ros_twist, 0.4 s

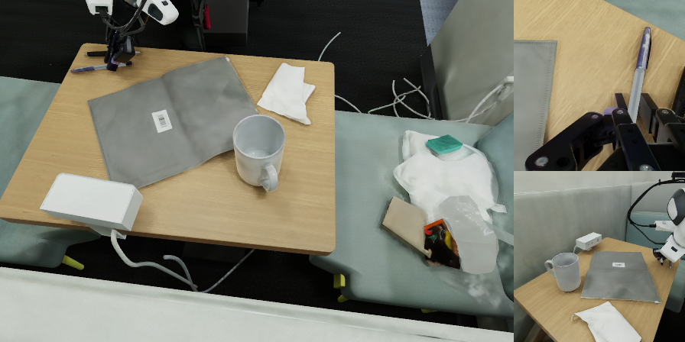R 359 -106 17, 27 -56 -78, -90 -44 1, 20. Camera 929 244 552, -46 0 -89, 0 100 0

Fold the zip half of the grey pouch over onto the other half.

twist: {linear: {x: -0.002, y: 0.008, z: 0.048}, angular: {x: 0.01, y: 0.00, z: -0.01}}
gripper: {position: 0.020}
